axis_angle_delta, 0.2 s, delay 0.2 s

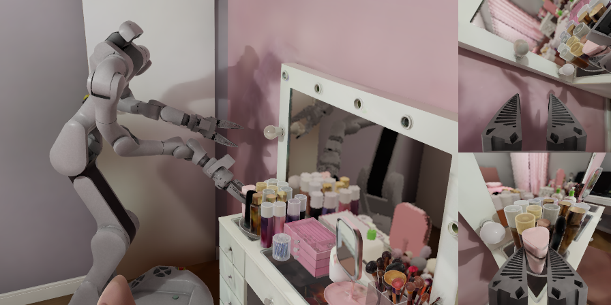R 485 47 113, 78 -23 -58, -27 -96 0, 55. L 418 260 326, 93 15 -34, -26 -38 -89, 78. Camera 591 -1830 1013, -10 93 -34, 99 10 0

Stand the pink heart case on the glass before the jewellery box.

right position: -4.2 -2.7 3.4; rotation: -0.20 -0.96 0.19 0.3; gripper: 5.0
left rotation: 0.36 0.93 -0.12 0.1; gripper: 8.0
